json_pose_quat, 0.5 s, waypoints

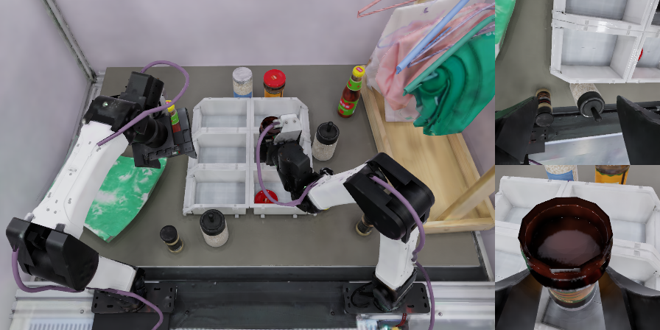R 406 -36 107, 95 26 -19, 24 -96 -11, 57. L 277 194 227, 36 -18 -92, 13 -96 24, 86. Camera -166 7 969, 49 2 -87, 0 -100 -2
{"right": {"position": [0.406, -0.036, 0.107], "rotation": [0.119, -0.770, -0.062, -0.624], "gripper": 0.057}, "left": {"position": [0.277, 0.194, 0.227], "rotation": [0.107, 0.975, 0.085, 0.175], "gripper": 0.086}}

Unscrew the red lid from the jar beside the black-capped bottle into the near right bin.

{"right": {"position": [0.409, -0.035, 0.088], "rotation": [0.120, -0.767, -0.064, -0.627], "gripper": 0.022}, "left": {"rotation": [0.106, 0.975, 0.084, 0.177]}}
